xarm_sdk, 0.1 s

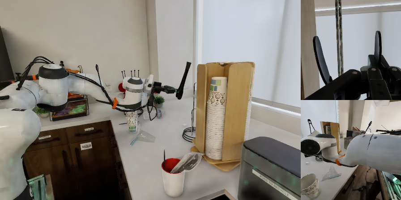R 847 129 294, 78 -59 -20, 61 79 3, 7. Camera 138 -563 501, 56 79 -25, 81 -59 -5
arm.set_servo_cartesian([846.6, 128.8, 293.9, 170.5, 78.0, 133.1])
arm.set_gripper_position(66)

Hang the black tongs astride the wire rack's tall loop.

arm.set_servo_cartesian([867.9, 116.4, 292.4, 136.7, 81.4, 92.3])
arm.set_gripper_position(0)
